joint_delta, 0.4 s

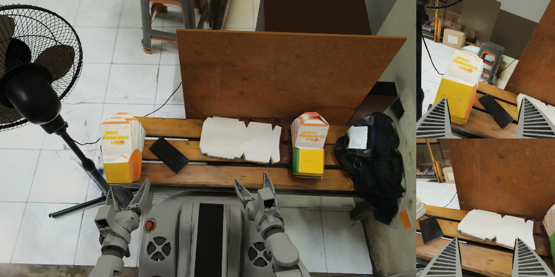R joints -116 -9 -7 -164 0 -57 4, 408 -130 194, 85 22 -48, 25 -97 -1, 93. L joints 141 -18 -10 -166 -18 31 -11, 352 269 227, 93 2 -38, 14 -94 31, 119. Camera -17 -9 1348, 44 2 -90, 5 -100 0

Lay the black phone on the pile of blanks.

R769480383610507311521501
